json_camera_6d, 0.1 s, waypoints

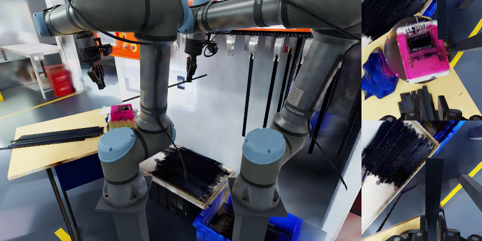R 38 -188 978, -13 86 50, 9 51 -85, 14. L -365 -159 997, 16 88 45, 0 46 -89, 24. Camera 577, -2 -89 -46
{"right": {"position": [0.038, -0.188, 0.978], "rotation": [0.988, 0.062, 0.141, 0.090, 0.514, -0.853], "gripper": 0.014}, "left": {"position": [-0.365, -0.159, 0.997], "rotation": [0.987, -0.141, -0.073, 0.000, 0.460, -0.888], "gripper": 0.024}}

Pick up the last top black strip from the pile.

{"right": {"position": [0.120, -0.182, 0.986], "rotation": [0.891, -0.438, 0.122, 0.378, 0.564, -0.734], "gripper": 0.000}, "left": {"position": [-0.485, -0.117, 1.008], "rotation": [0.987, -0.144, -0.074, 0.001, 0.462, -0.887], "gripper": 0.024}}
